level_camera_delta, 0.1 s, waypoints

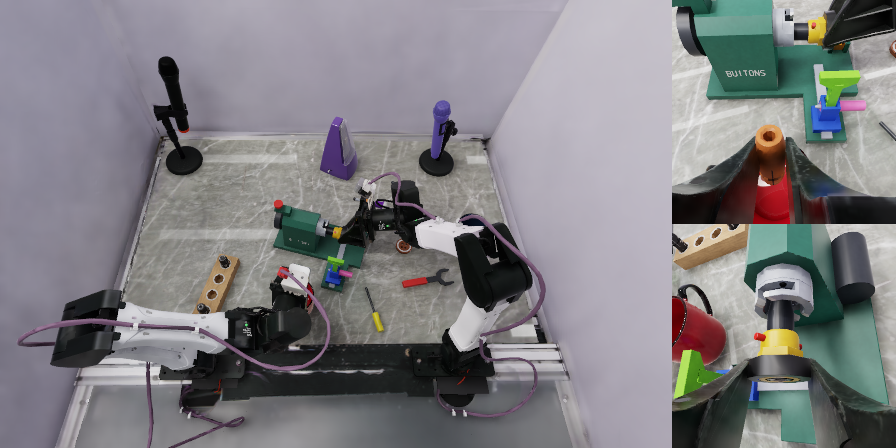R 52 864 481, -94 31 10, 23 40 89, 46. L -62 824 329, 23 24 94, 97 4 -25, 22. Camera 978, 3 86 51, 100 -3 0

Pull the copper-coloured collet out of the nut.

R483497509503501500454 L500500500500500500478
